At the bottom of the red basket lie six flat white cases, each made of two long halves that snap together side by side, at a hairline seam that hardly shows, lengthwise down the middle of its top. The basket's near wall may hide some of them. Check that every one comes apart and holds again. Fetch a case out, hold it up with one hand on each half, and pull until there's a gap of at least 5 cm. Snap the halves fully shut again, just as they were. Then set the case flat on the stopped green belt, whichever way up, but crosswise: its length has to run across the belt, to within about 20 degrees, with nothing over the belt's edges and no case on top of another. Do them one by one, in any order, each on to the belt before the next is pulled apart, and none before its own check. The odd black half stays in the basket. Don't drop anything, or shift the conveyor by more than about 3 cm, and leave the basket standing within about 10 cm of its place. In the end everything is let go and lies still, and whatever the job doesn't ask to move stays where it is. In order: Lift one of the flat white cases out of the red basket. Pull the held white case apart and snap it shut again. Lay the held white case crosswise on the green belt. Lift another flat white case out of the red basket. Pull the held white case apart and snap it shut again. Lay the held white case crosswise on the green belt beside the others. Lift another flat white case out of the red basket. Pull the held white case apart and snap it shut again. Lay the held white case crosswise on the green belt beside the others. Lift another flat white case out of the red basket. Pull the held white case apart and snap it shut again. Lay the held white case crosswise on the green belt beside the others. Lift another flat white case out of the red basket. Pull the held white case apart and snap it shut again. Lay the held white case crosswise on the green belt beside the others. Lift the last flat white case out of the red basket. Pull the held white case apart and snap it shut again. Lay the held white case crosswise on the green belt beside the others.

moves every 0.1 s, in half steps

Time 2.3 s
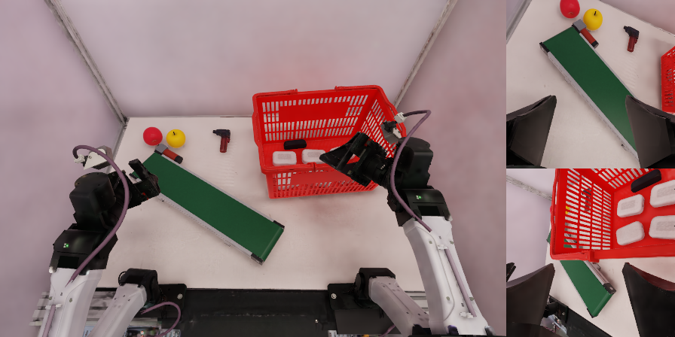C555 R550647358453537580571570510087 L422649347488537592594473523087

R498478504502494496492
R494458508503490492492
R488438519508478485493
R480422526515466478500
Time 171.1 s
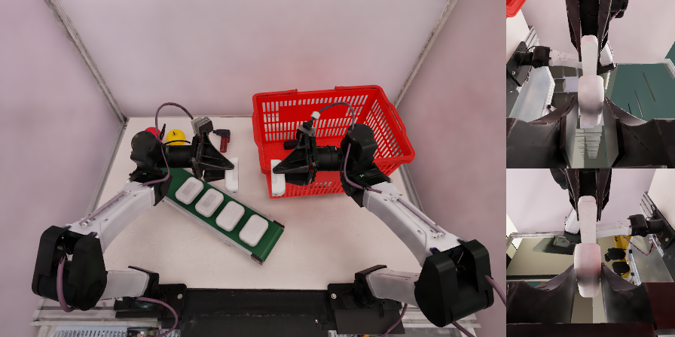C555 R509632340400502502502600500027 L488632344600498502498400500027

R486492494 L514496482
R479492497 L521496484
R479492497 L519496488
R480492505 L517496495
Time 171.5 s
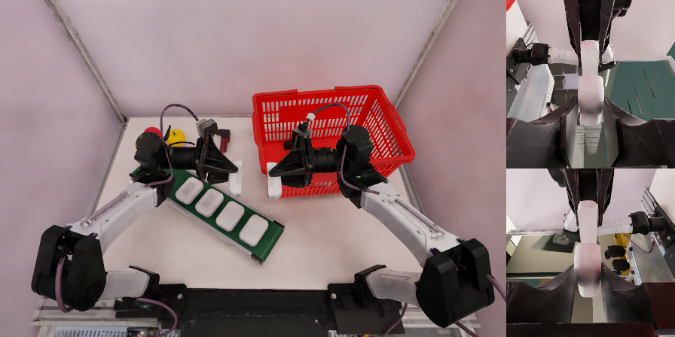C555 R507633338400502499502600500027 L490632343600498499498400500027

R482492510 L517494501
R480492510503506500490 L518492502
R484488509504504502490 L517490501
R484484509504504502490 L517488504
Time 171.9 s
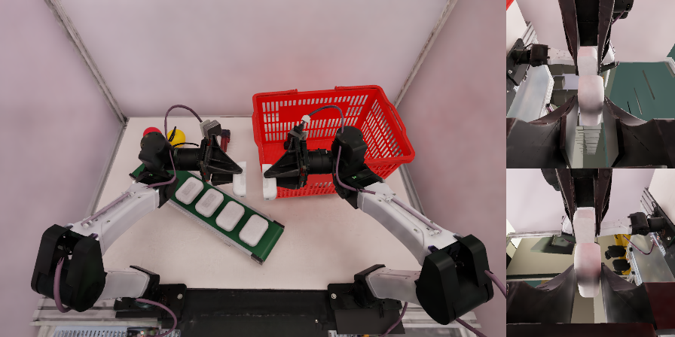C555 R504634338400503499503600498027 L492632342600498499498400501027

R482480510506504503490 L515490505
R487480509508504503490 L512490505
R491480508508504503490 L507492505
R498480510508506503490 L504490504
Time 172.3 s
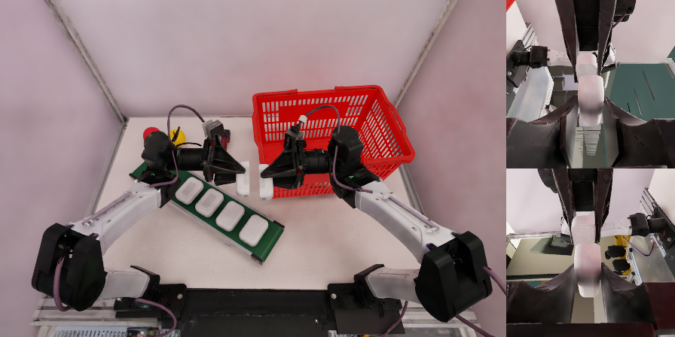C555 R503634338400503499503600498028 L494633342600498500498400501027

R500478508507506505490 L503488503
R500478508507504505490 L503488503
R500478506507504505490 L501488501
R500478506507504505490 L501490501
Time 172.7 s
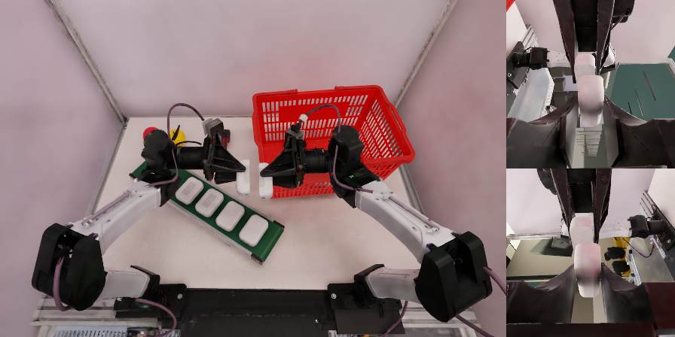C555 R502634339400503501503600499028 L494631343600498500498400499027

R500482506506502503490
R500488503
R500492500
hold
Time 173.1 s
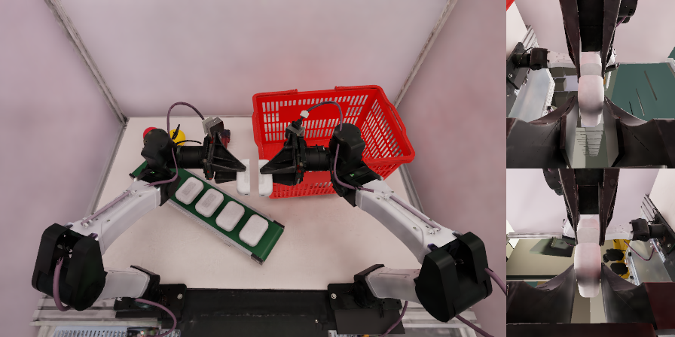C555 R502632339400502501502600502028 L494631343600498500498400499027

hold
hold
R494502500 L504500499
R489502499 L511500498
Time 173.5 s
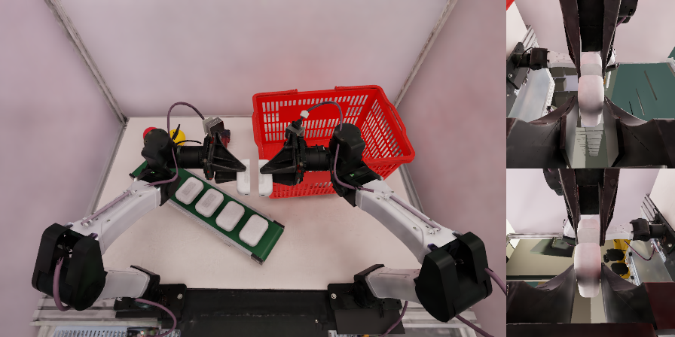C555 R502631339400501502502600502028 L495631343600498500498400499027

R484502501 L516500499
R482502500 L517500501
R480502502 L517500504
R480502505 L517500504
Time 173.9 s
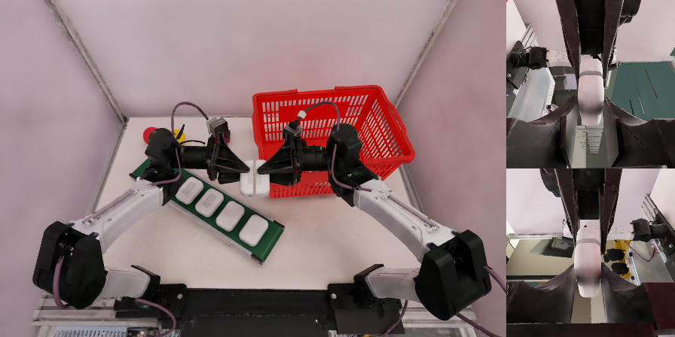C555 R501631339400502501502600501028 L497631342600498499498400499027

R476502503 L521500505
R470502503 L527500506
R469504501 L529502506
R470504503 L527504506497494500490
